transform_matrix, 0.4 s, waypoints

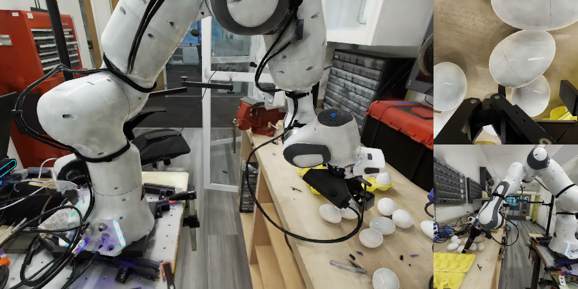R 657 77 28, 47 17 -87, -33 94 0, 64. Camera 207 -469 497, 4 89 -44, 100 -4 2
matrix: -0.819 -0.328 0.470 0.657 -0.283 0.945 0.166 0.077 -0.499 0.003 -0.867 0.028; gripper: 0.064

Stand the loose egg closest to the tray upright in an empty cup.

matrix: -0.817 -0.326 0.475 0.664 -0.280 0.945 0.166 0.078 -0.503 0.002 -0.864 0.024
